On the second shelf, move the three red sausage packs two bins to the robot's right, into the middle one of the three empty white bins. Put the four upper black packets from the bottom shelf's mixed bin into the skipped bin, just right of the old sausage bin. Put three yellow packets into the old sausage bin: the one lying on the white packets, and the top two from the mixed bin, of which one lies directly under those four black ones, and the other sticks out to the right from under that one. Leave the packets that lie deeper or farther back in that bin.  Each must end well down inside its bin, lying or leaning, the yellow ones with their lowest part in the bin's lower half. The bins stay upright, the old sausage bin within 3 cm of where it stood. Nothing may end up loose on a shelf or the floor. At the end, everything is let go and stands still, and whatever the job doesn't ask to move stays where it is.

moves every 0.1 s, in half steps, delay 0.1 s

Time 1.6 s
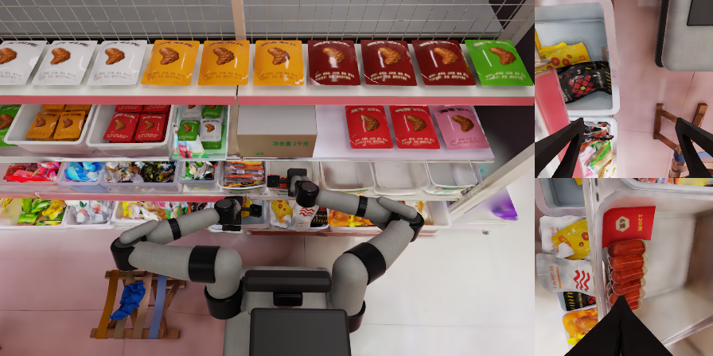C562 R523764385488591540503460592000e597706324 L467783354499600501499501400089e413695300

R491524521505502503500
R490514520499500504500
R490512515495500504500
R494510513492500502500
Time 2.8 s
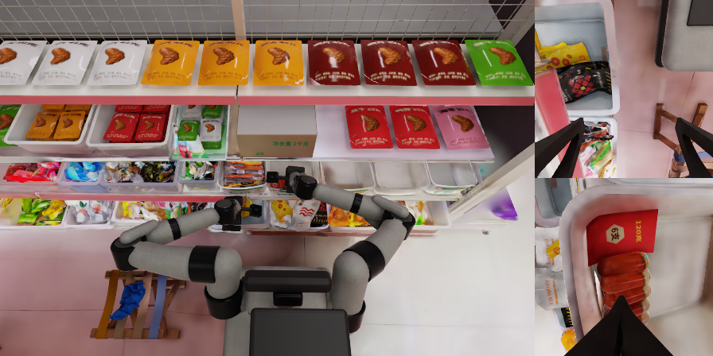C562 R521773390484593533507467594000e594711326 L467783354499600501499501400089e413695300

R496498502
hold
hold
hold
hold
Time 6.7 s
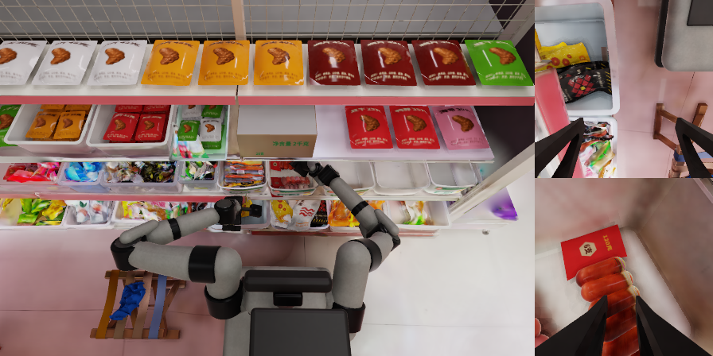C562 R524784423447567551547473584026e592736322 L467783354499600501499501400089e413695300

R489498491495498508517
R491502492494498506517
R492502495494500506511
R495502497495500504500
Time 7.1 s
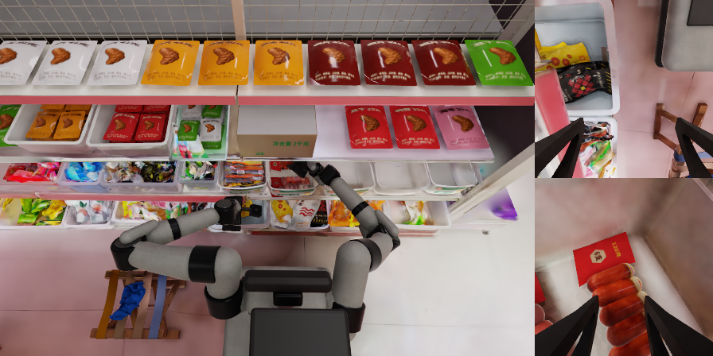C562 R521783421442566548547480586043e592737322 L467783354499600501499501400089e413695300

R497506493493500503534
R503510492492500502534
R504510493493500500522
R507506497
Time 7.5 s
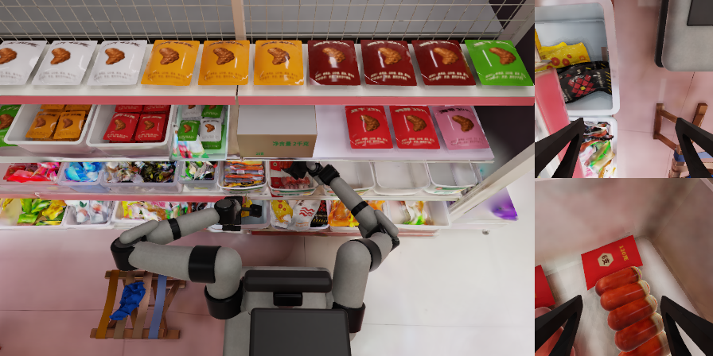C562 R520783420440566545547483587073e591737322 L467783354499600501499501400089e413695300

R506504499
R506504499
R504504501
R504504501
R504502501
hold
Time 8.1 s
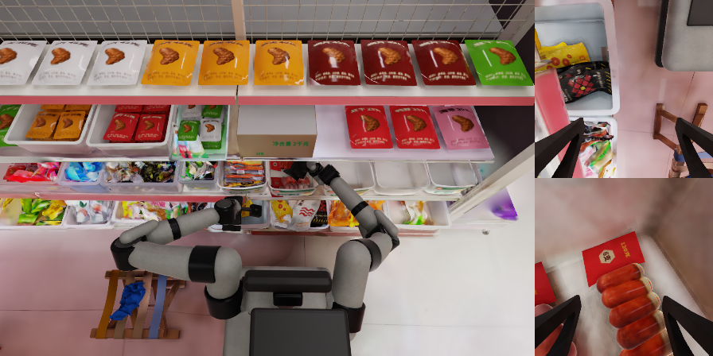C562 R520784419440567544547485587076e591737322 L467783354499600501499501400089e413695300

hold
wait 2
R496488488502500504500
R490476475502500508500
R488470466503496509500
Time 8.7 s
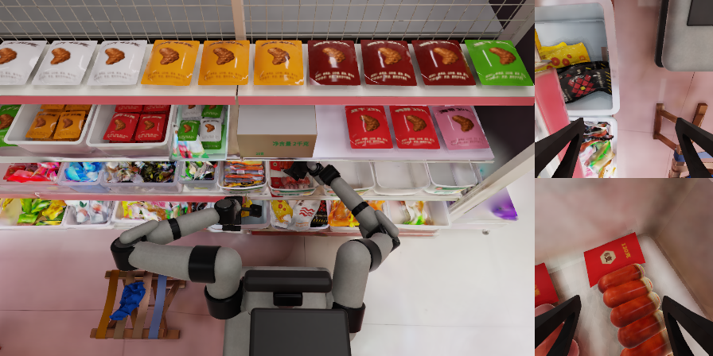C562 R519783418439566544547486587076e592737321 L467783354499600501499501400089e413695300

R493474467505492508500
R500484464504480505500
R499490461503468502500
R508500462501464498494
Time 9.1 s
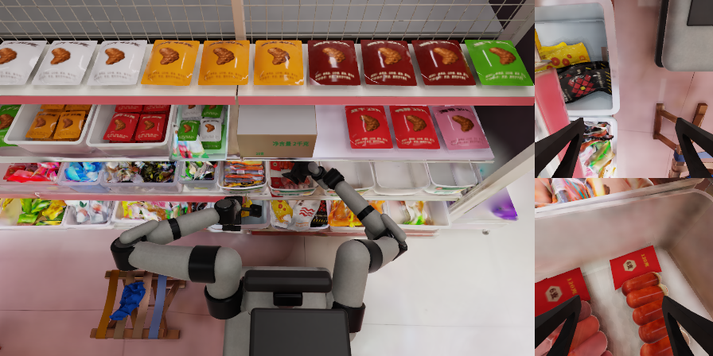C562 R518778411431562538539487591076e597736318 L467783354499600501499501400089e413695300

R509506468498468496494
R511506476497476498500
R509506489499488497500
R508506491498490499500
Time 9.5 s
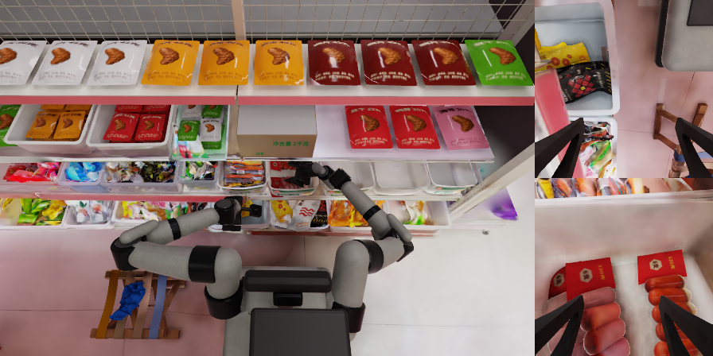C562 R519778405425562523521489597071e599733317 L467783354499600501499501400089e413695300

R508504488497490498500
R509504489497490498500
R507502490497490498500
R507504490497490498500
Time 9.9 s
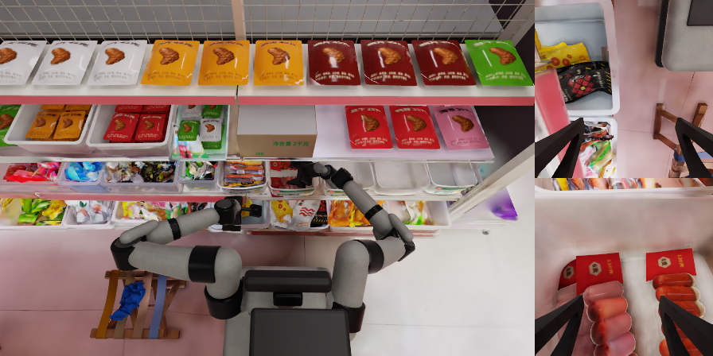C562 R520779403424563516514492599071e600732317 L467783354499600501499501400089e413695300

R507504490498490499500
R508504491498492499500
R508504495
R506502499
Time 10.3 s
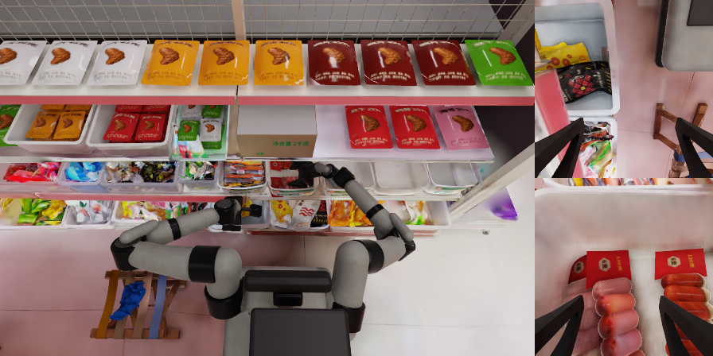C562 R520779401423563510509495599071e600732317 L467783354499600501499501400089e413695300

hold
hold
hold
hold
hold
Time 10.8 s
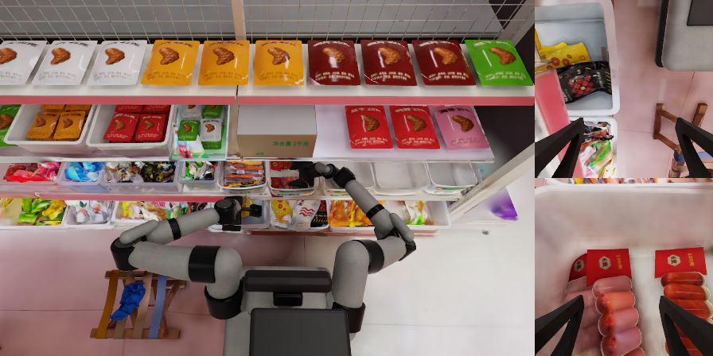C562 R521779401423563510509494599071e600731317 L467783354499600501499501400089e413695300

hold
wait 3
R496512499495500497500
R492522497489498495500
R489528498483500494494
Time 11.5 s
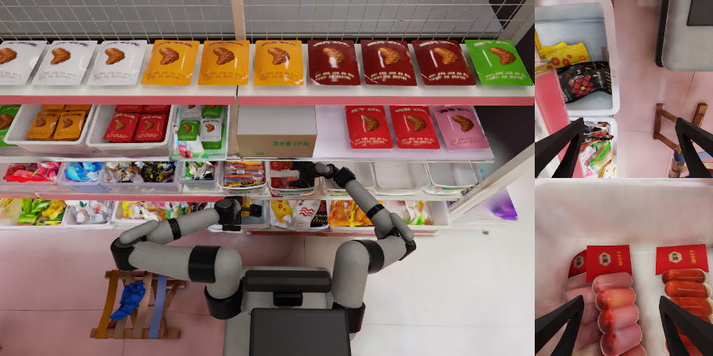C562 R521781401425565509508496600071e600731318 L467783354499600501499501400089e413695300

R487526498483500494494
R491526499485502493495
R495526497485502493500
R497518498491502496500
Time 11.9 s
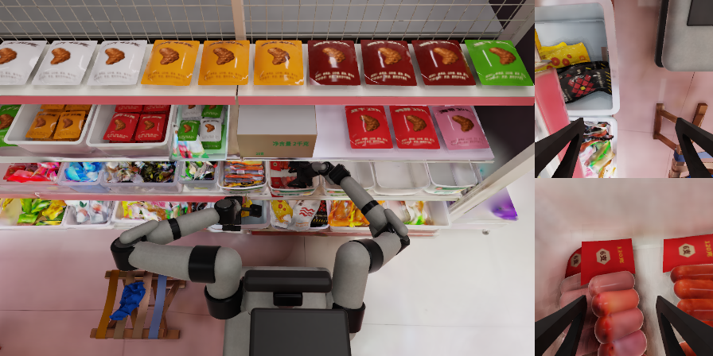C562 R520785401428569503508505600065e596731321 L467783354499600501499501400089e413695300

R497510498
R499506497498500499460
R499506497497500498460
R499506497498500499460
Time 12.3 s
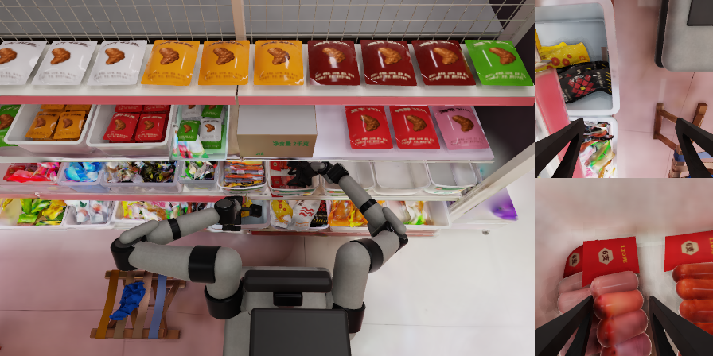C562 R520785401428570501508506600043e595731322 L467783354499600501499501400089e413695300

R502514494496502499465
R505518489494504498471
R505516489494504498473
R504516491494504498473
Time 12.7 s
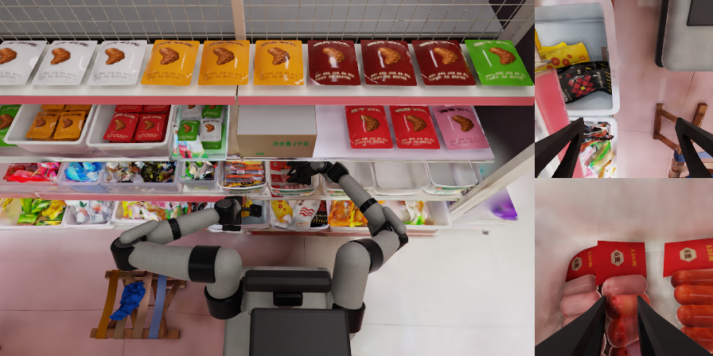C562 R519784401428569501507505600027e595730322 L467783354499600501499501400089e413695300

R504518491494502498473
R505510492504502498490
R504500493514504497490
R506496494518504498475
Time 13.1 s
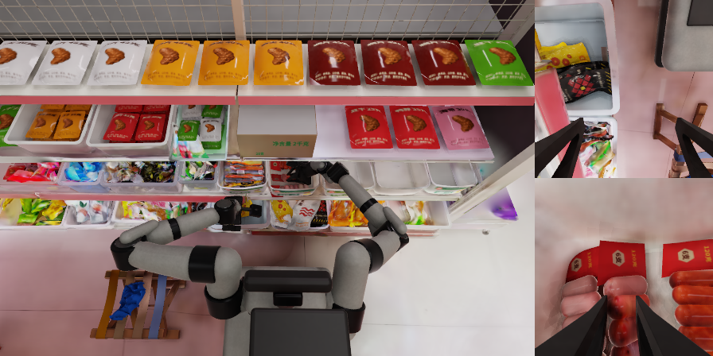C562 R519784401428570502507504600026e595730322 L467783354499600501499501400089e413695300

R504494493519504500480
R504486498519504503482
R500478500518504505483
R497482501511502505485
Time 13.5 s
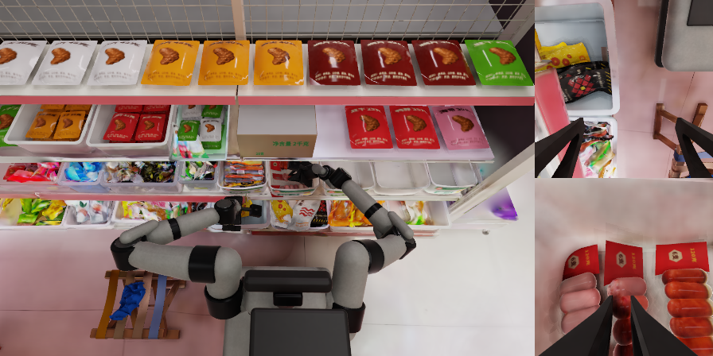C562 R520782401429569514510491599016e600730318 L467783354499600501499501400089e413695300

R496488502505502503486
R497496501
R497496501
R500500500500500500500
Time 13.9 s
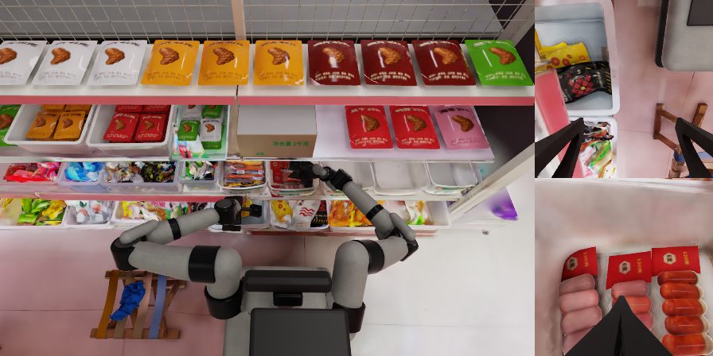C562 R520780401428567518511486598000e601730317 L467783354499600501499501400089e413695300

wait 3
R498502506499496502540
R498504513498492503540
R498510518498492503540
R493508515496492502531
